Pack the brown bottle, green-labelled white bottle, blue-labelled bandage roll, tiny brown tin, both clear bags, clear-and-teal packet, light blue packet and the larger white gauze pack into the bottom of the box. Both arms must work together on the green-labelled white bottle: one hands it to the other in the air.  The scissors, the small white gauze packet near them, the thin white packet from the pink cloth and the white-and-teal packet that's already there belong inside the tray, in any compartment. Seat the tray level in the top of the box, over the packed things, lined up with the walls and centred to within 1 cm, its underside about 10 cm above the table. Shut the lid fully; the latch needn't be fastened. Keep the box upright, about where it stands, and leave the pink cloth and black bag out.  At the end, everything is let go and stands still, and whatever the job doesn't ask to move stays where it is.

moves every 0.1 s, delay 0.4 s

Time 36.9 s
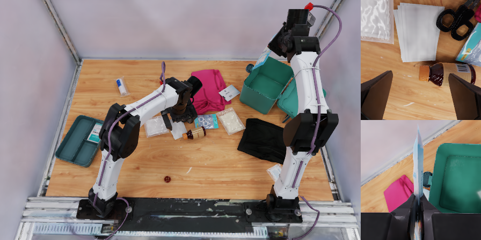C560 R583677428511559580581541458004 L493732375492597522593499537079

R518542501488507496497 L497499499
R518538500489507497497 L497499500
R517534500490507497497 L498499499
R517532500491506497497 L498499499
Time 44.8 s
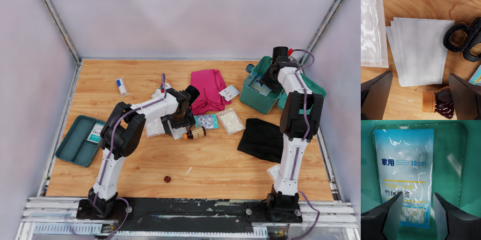C560 R596737425520585549578516439042 L491746376493597524594498534079

R498487500502497501500 L501503499
R498487500502497501500 L501503499
R498488500502497501500 L501503499
R498488500502498501500 L501503499
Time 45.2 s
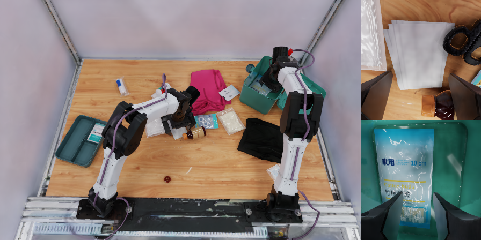C560 R596737425520585549578516439042 L492747376492597523594499534079

R498491500 L501503499
R499495499 L501503499
R498498499 L501503499
R498498499 L500503499
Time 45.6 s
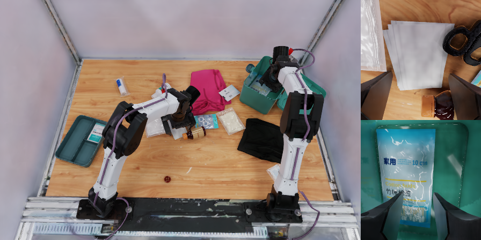C560 R596736426520585550578517440042 L492747376492597523594499534079

R499498499 L500503499
R499498499 L500503499
R499498499 L500503498
R499498499 L500503498
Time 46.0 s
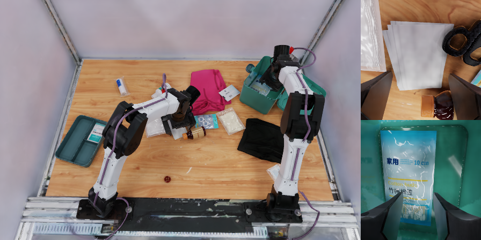C560 R596735426519584550578518440042 L492747376492597523594499534079

R499498499 L500503499
R499498499 L500503499
R499498499 L500503499
R500498499 L500503499
L500503499
L500503498
L500502498
L500503498
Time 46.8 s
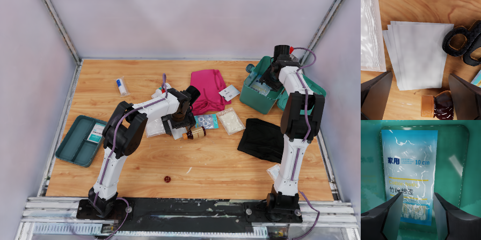C560 R596735426519584551579518441042 L492747376492597523594499534079

L500503499
R500486498501500500500 L500505499
R500471498502500500500 L500507498
R500456498504500500500 L500509498
R500460501504500500500 L500509498
R499455503505499499500 L500509498
